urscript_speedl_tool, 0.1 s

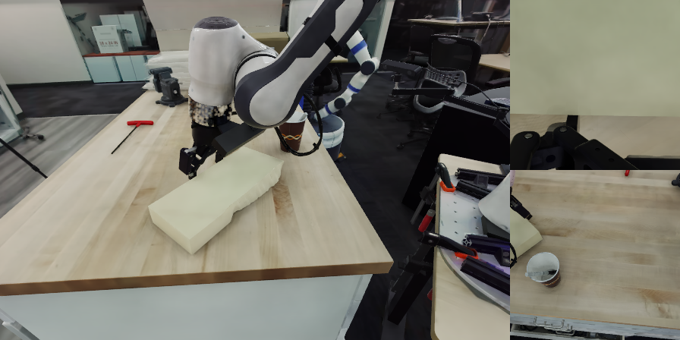R -135 348 506, -21 96 16, -60 0 -80, 87. Camera 377, -1 56 83, 100 2 0

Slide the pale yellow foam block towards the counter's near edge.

speedl(in_tool([-0.005, 0.002, -0.020, 0.00, 0.00, 0.00]), a=5)
rq_move(1)
